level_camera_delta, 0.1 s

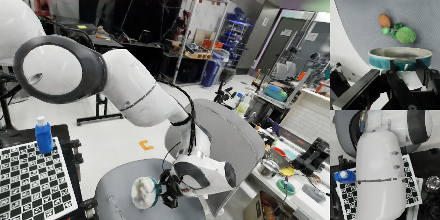R 111 615 415, -45 83 34, 25 48 -84, 36. Camera 657, 11 49 87, 98 -22 0

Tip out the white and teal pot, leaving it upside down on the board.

R511497469490511508464
